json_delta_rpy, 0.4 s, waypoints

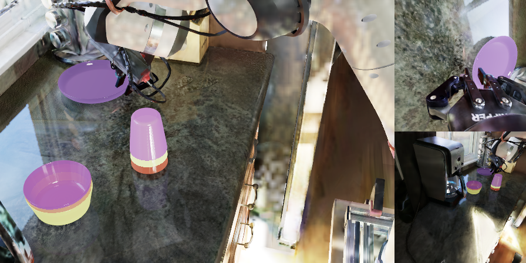R 622 -374 250, 40 -13 -91, 85 -30 42, 26. Camera 188 518 883, 22 -76 -62, -96 -28 0

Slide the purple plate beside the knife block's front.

{"arm": {"position": {"x": 13.9, "y": -13.1, "z": -27.9}, "rotation": {"roll": -1.1, "pitch": -0.8, "yaw": -0.6}, "grip": 0.29}}
